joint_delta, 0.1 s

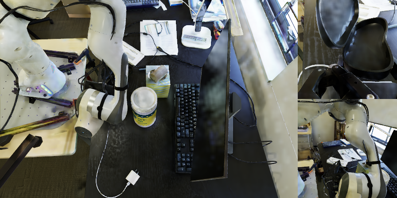R joints 21 58 -52 -144 92 74 -6, 310 -20 43, 27 86 -44, 95 -30 1, 72. Camera 442 -538 880, 3 45 -89, 100 -7 0

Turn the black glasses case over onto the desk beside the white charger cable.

R494522511510508508493460
